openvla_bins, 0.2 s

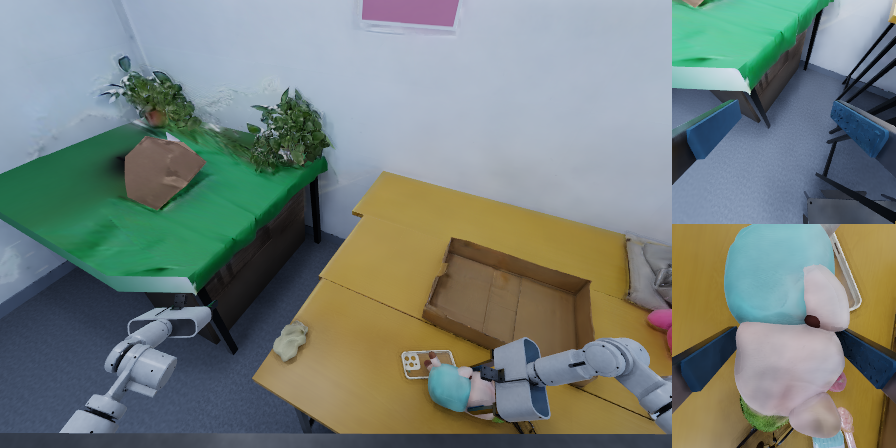R 354 424 743, -39 58 72, 33 -64 70, 94. L -415 242 866, -2 -3 100, 100 -3 2, 94. Base. Camera 886, 0 -73 -69

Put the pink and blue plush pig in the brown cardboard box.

128 130 131 128 128 128 255 128 128 128 128 128 128 255 128 128 128
